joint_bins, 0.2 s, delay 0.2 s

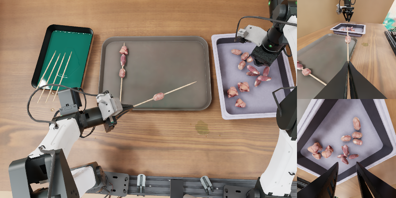R joints 2 131 121 -80 3 -56, 445 -245 111, 0 -4 -100, 85 -53 2, 41. L joints 20 77 22 -16 69 70, 236 170 105, 43 -84 -33, -89 -46 0, 3. Camera 32 53 880, 29 7 -95, 11 -99 -4

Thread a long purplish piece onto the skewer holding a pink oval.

128 129 129 127 129 128 110 128 128 128 128 128 128 0
